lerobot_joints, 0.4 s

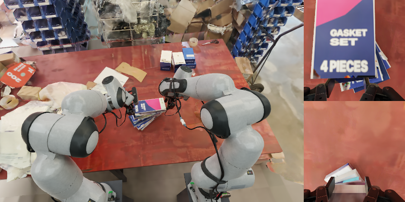R joints -5 11 17 -130 21 141 80, 516 -155 115, -3 26 -96, -100 -9 1, 60. L joints -31 9 12 -133 -28 145 89, 497 85 119, 1 -27 -96, -100 -6 1, 58. Camera -97 -13 1090, 56 -4 -83, -10 -100 -2
{"right_j1.pos": -4.8, "right_j2.pos": 11.1, "right_j3.pos": 16.5, "right_j4.pos": -130.4, "right_j5.pos": 20.8, "right_j6.pos": 140.7, "right_j7.pos": 79.8, "right_grip.pos": 67, "left_j1.pos": -31.2, "left_j2.pos": 9.5, "left_j3.pos": 11.6, "left_j4.pos": -132.9, "left_j5.pos": -28.0, "left_j6.pos": 144.9, "left_j7.pos": 88.7, "left_grip.pos": 65}

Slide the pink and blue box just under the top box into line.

{"right_j1.pos": -2.4, "right_j2.pos": 14.2, "right_j3.pos": 18.4, "right_j4.pos": -125.4, "right_j5.pos": 21.2, "right_j6.pos": 139.1, "right_j7.pos": 79.4, "right_grip.pos": 66, "left_j1.pos": -32.6, "left_j2.pos": 4.4, "left_j3.pos": 10.8, "left_j4.pos": -137.7, "left_j5.pos": -28.8, "left_j6.pos": 147.7, "left_j7.pos": 82.7, "left_grip.pos": 65}
